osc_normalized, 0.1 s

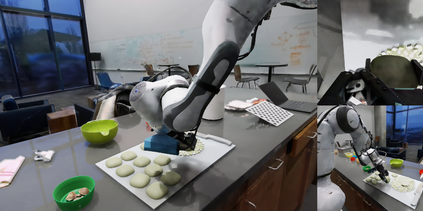R 502 -24 70, 2 -65 -76, 97 20 -15, 65. Camera 51 507 429, 73 -64 -26, -67 -74 -4

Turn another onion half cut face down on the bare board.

[0.005, 0.007, -0.025, -0.055, -0.064, -0.046, -0.07]
